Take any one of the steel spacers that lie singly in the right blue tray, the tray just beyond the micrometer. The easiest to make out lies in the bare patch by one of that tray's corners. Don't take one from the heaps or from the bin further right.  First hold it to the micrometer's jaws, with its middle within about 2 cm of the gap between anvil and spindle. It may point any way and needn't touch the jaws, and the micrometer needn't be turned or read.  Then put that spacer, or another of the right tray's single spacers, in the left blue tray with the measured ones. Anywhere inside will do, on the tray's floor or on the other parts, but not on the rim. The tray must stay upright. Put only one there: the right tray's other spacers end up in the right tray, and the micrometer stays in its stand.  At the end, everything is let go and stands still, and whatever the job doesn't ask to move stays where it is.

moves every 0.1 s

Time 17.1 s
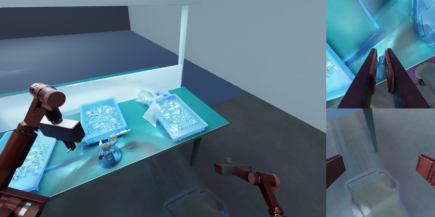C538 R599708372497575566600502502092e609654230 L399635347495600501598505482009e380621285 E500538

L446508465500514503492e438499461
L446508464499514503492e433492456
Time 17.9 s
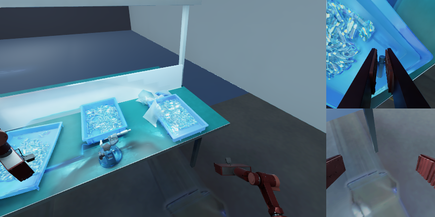C538 R598708372497575566600502502092e609654230 L358651321488599504584512448009e340618244 E500538

L491531495
L494521497
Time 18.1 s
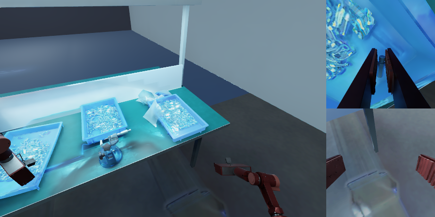C538 R599708372497575566600502502092e609654230 L357656321488599504584512448009e340618240 E500538

L496514498
L498506499
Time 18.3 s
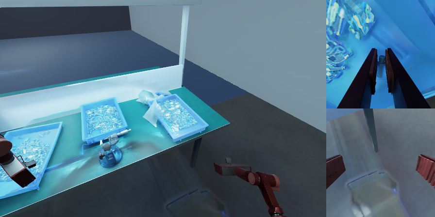C538 R599708372497575566600502502092e609654230 L356659321488599504584512448009e339619239 E500538

hold
hold
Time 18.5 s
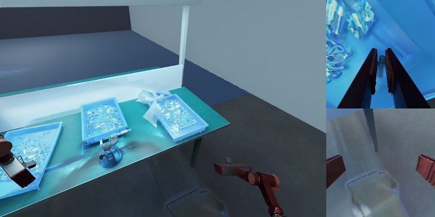C538 R599708372497575566600502502092e609654230 L356659320488599503584512448009e339619238 E500538

hold
L500500500500500501514
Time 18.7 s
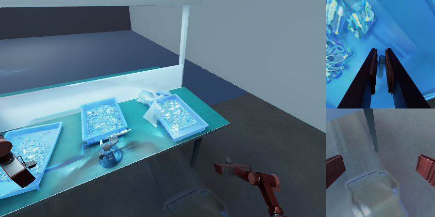C538 R599708372497575566600502502092e609654230 L356659320488599503584512448009e339619238 E500538

L500500500500500501510
hold
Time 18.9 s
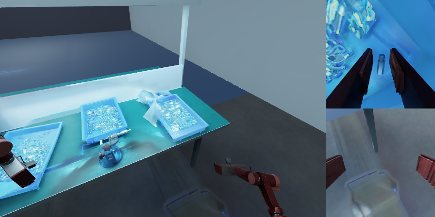C538 R599708372497575566600502502092e609654230 L356659321487599504584513448020e339619238 E500538

hold
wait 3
L501493500
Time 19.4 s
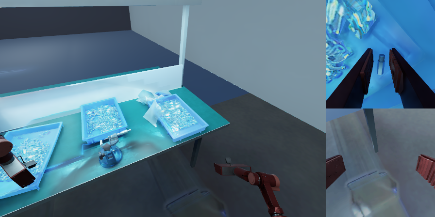C538 R599708372497575566600502502092e609654230 L356659320487599504584513448020e339619238 E500538

L502486500
L504477500
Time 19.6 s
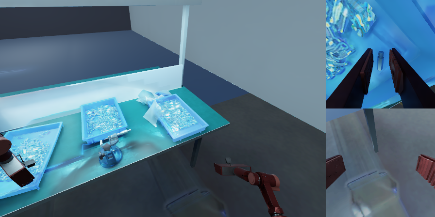C538 R599708372497575566600502502092e609654230 L356655320487599503584513448020e339618240 E500538

L505471499
L509470500
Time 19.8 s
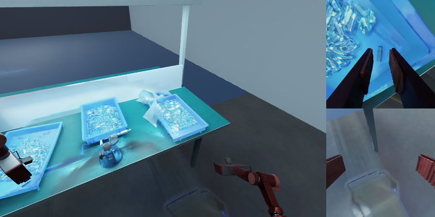C538 R599708372497575566600502502092e609654230 L357649320487599503584513448020e340617243 E500538

L512471501
L511478501e495487513
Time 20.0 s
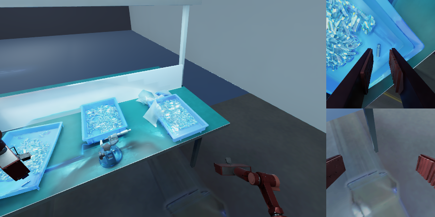C538 R599708372497575566600502502092e609654230 L360643320487599503584513448020e340615247 E500538

L510484501e492485509
L505492501
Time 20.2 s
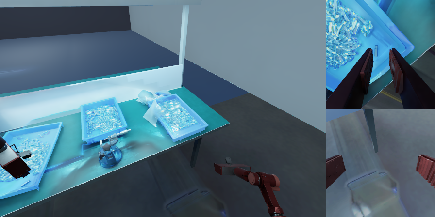C538 R599708372497575566600502502092e609654230 L362640320487599504584513448020e338613249 E500538

L500497501
hold
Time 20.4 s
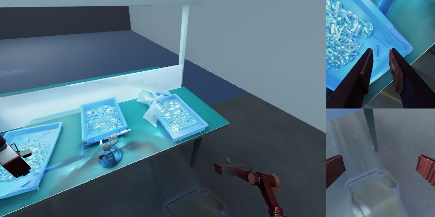C538 R599708372497575566600502502092e609654230 L362639321487599504584513448020e338612249 E500538

hold
hold
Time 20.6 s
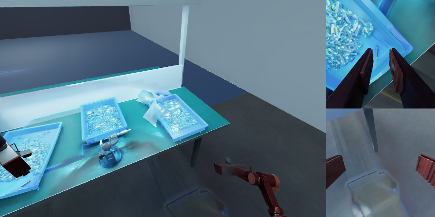C538 R599708372497575566600502502092e609654230 L362639321487599504584513448020e338612249 E500538

hold
hold
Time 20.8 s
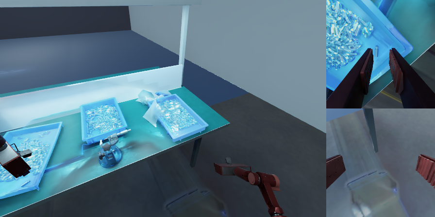C538 R599708372497575566600502502092e609654230 L362639321487599504584513448020e338612249 E500538

hold
hold
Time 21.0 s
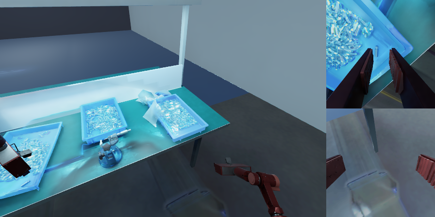C538 R599708372497575566600502502092e609654230 L362639321487599504584513448020e338612249 E500538

hold
hold
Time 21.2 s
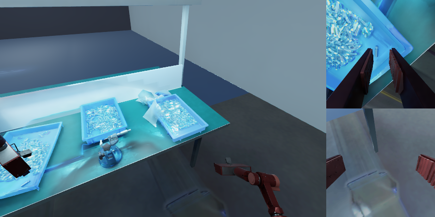C538 R599708372497575566600502502092e609654230 L362639321487599504584513448020e338612249 E500538

hold
hold
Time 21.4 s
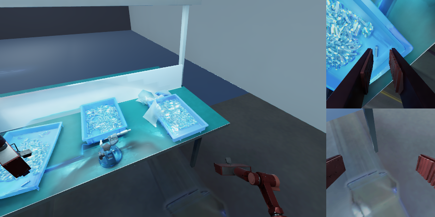C538 R599708372497575566600502502092e609654230 L362639321487599504584513448020e338612249 E500538

done
